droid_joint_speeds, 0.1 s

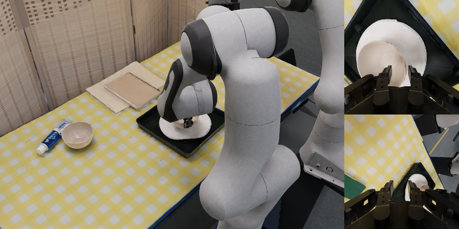R joints -10 32 -6 -84 17 84 67, 561 -323 216, -44 37 -82, -62 53 57, 30. L joints -14 12 -14 -149 2 174 54, 432 7 77, 19 -15 -97, -76 60 -24, 34. Camera -222 719 1008, 52 -51 -68, -70 -72 0

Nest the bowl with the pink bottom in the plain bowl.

[0.00, 0.00, 0.00, 0.00, 0.00, 0.00, 0.00, 0.64, 0.10, -0.30, 0.24, 0.04, -0.18, -0.34, 0.08, 0.53]
